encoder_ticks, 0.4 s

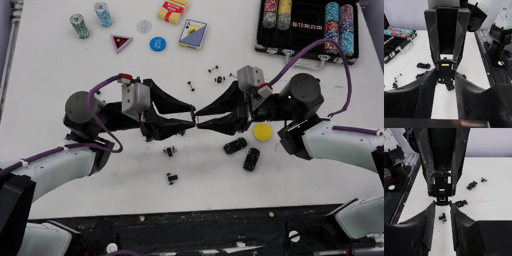R joints 26 90 32 65 -64 6, 243 -12 190, -2 100 6, 100 2 0, 27. L joints -26 88 31 71 62 -12, 243 18 211, 2 -99 10, -100 -1 0, 28. Camera -24 28 803, 37 -2 -93, -7 -100 0
2344,3077,2409,2791,1314,2114,27,1753,3050,2396,2856,2756,1907,28

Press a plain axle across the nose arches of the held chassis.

2369,3095,2423,2784,1339,2105,0,1753,3048,2396,2856,2756,1907,0
